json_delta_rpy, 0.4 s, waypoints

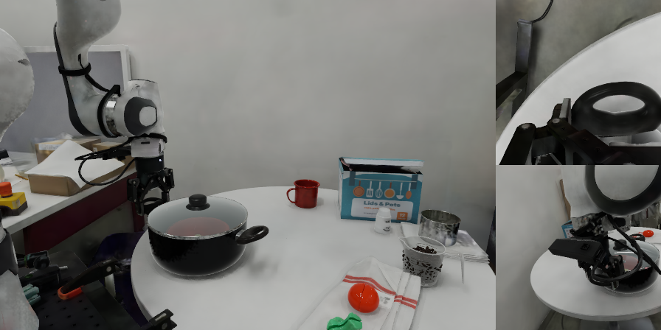R 411 287 88, 0 0 -100, 98 21 0, 83. Camera 13 -484 440, 68 69 -26, 71 -70 0

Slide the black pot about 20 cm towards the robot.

{"arm": {"position": {"x": -3.4, "y": -3.4, "z": 13.4}, "rotation": {"roll": 0.1, "pitch": -0.1, "yaw": -1.3}, "grip": 0.49}}
